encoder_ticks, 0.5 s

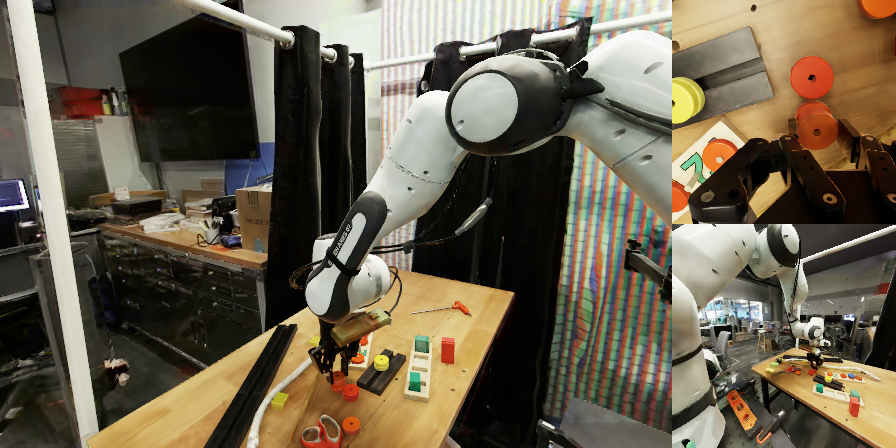R joints 6 42 -3 -109 3 151 7, 617 36 37, -1 0 -100, 11 99 0, 36. Camera 108 480 561, 72 -65 -22, -68 -73 -5
2115,2525,2017,806,2087,3768,2125,36

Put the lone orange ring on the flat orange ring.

2115,2549,2019,821,2087,3781,2125,24
